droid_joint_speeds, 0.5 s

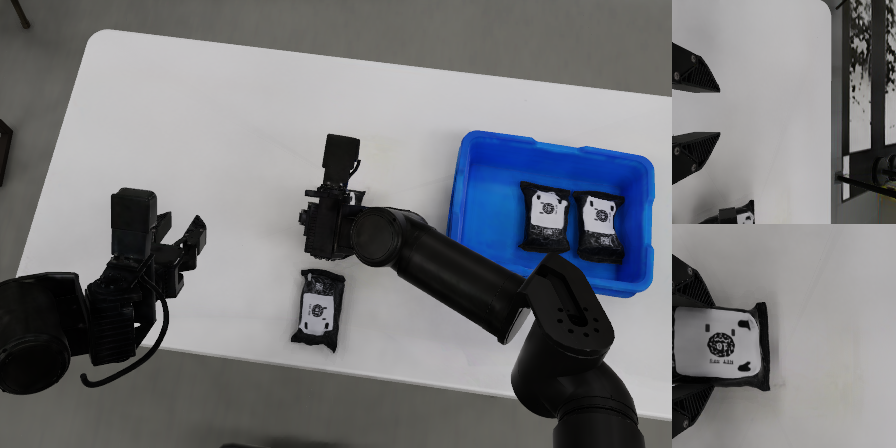R joints -64 -7 88 -66 -125 20 -66, 503 53 45, 33 -1 -94, 0 -100 1, 62. L joints -24 87 -50 -142 101 10 56, 411 268 209, 70 1 -71, 1 -100 0, 36. Camera 145 2 1110, 31 5 -95, 14 -99 0

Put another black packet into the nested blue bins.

[-0.20, -0.14, -0.20, -0.38, -0.28, 0.07, -0.41, 0.79, 0.00, 0.00, 0.00, 0.00, 0.00, 0.00, 0.00, 0.65]
